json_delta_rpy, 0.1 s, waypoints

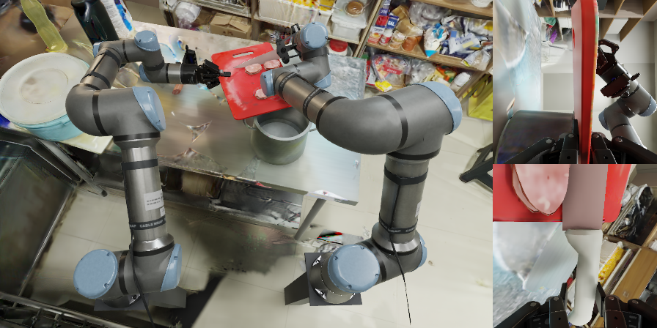R 823 -264 208, 69 -2 -72, 67 38 64, 37. L 698 4 182, -8 -100 3, 0 3 100, 9. Camera -116 -42 1022, 46 -2 -89, -2 -100 1

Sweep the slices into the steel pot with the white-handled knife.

{"right": {"position": {"x": -2.2, "y": 0.8, "z": -0.2}, "rotation": {"roll": -0.4, "pitch": -0.3, "yaw": -0.5}, "grip": 0.00}, "left": {"position": {"x": 0.0, "y": -0.1, "z": -0.4}, "grip": 0.00}}
